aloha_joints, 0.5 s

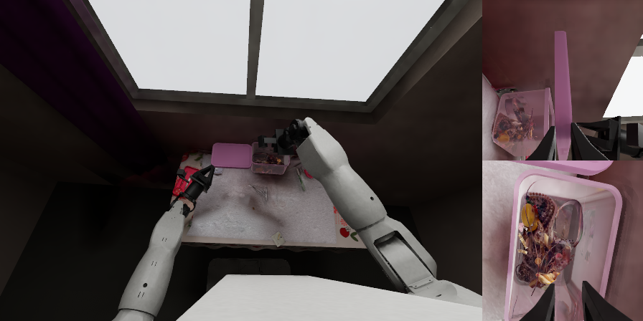R joints -19 -21 31 89 51 -21 75, 588 -82 173, 22 26 -94, 96 9 25, 20. L joints -15 16 -6 -85 92 24 26, 510 181 135, 85 -53 1, -3 -2 100, 11. Torso joints -170. Base. Head 0 62. Camera 160 60 878, 46 0 -89, 1 -100 1
[-0.264, 0.281, -0.111, -1.478, 1.604, 0.427, 0.458, 0.13, -0.323, -0.358, 0.541, 1.557, 0.897, -0.359, 1.315, 0.23, -0.170, 0.000, 0.000, 0.000, -0.001, 1.077]

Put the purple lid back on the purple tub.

[-0.234, 0.222, -0.178, -1.476, 1.552, 0.374, 0.441, 0.00, -0.323, -0.358, 0.541, 1.557, 0.897, -0.359, 1.315, 0.23, -0.170, 0.000, 0.000, 0.000, 0.000, 1.076]
